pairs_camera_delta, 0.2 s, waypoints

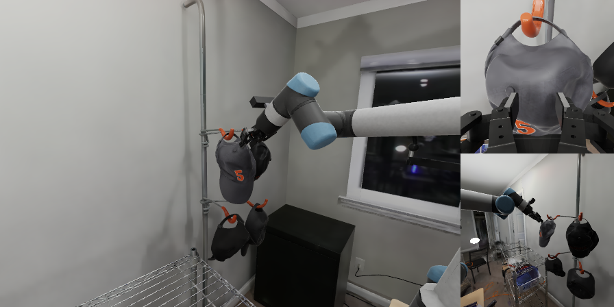R 64 -35 792, -46 50 74, 82 -9 57, 39. Camera 576, 1 -98 -18

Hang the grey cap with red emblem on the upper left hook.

position x=+15 y=-18 z=-25 rotation rx=-0.3 ry=+0.0 rz=-0.2 grip=+46
